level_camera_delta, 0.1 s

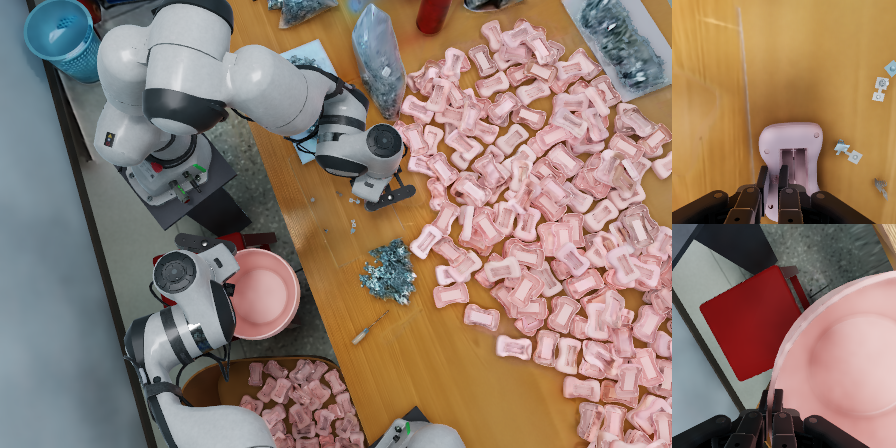R -284 1196 64, -7 100 -1, 99 7 -16, 6. L 99 1325 342, 2 100 1, -93 2 -36, 12. Camera 1343, 0 98 18, 100 0 0

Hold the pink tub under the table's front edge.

R449545536504476494494 L511503497500500499488
